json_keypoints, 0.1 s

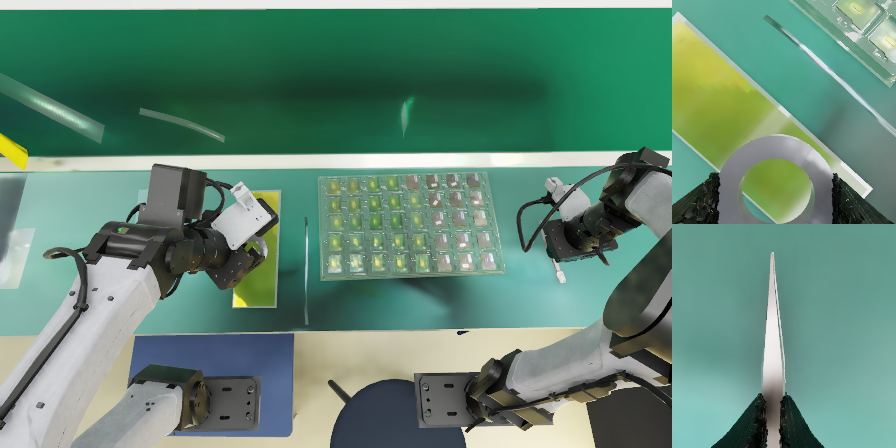R 243 -395 13, 0 0 -100, 16 -99 0, 9. L 229 142 89, 28 -36 -89, -76 -65 3, 51. Camera 25 11 722, 36 -1 -93, -2 -100 1
{"right": {"points": [242.9, -395.1, 133.1, 240.8, -380.5, 13.2, 245.5, -408.7, 13.1]}, "left": {"points": [195.2, 185.4, 196.2, 201.8, 119.0, 90.2, 255.7, 165.6, 88.4]}}

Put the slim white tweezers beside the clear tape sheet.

{"right": {"points": [239.7, -402.3, 175.5, 237.0, -390.7, 55.7, 240.2, -410.5, 55.4]}, "left": {"points": [201.8, 146.3, 189.9, 217.7, 83.7, 84.3, 262.3, 125.1, 83.9]}}
